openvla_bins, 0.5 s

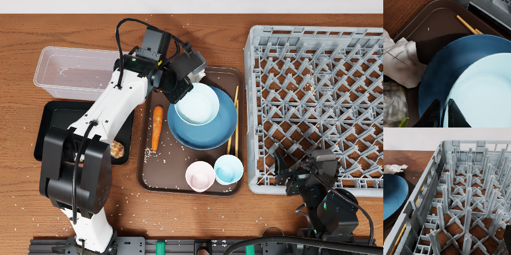R 253 62 769, -14 -79 60, 99 -11 8, 98. L -9 -111 862, 51 3 86, 55 76 -36, 6. Camera 913, 0 -34 -94

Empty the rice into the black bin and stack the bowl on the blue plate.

128 128 128 128 128 128 255 132 144 169 125 133 125 0
